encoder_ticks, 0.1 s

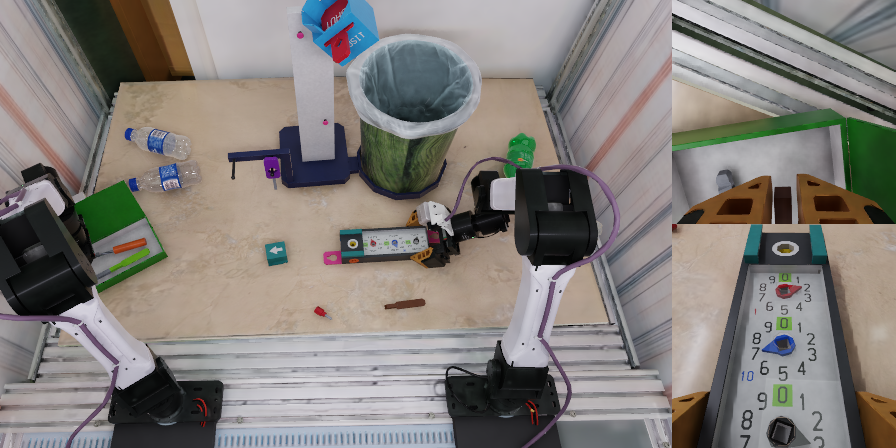R joints -3 120 62 -38 -60 -101, 319 -175 23, -2 86 -50, 100 4 3, 68. L joints 32 108 70 -47 -12 -83, 279 521 42, -5 22 -97, 91 41 5, 8. Camera -168 -5 967, 49 0 -87, -2 -100 -1
2020,3419,2750,1611,1367,902,68,2415,3278,2844,1513,1910,1099,8

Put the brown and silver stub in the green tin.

2019,3418,2753,1607,1380,900,27,2411,3287,2813,1539,1912,1097,3
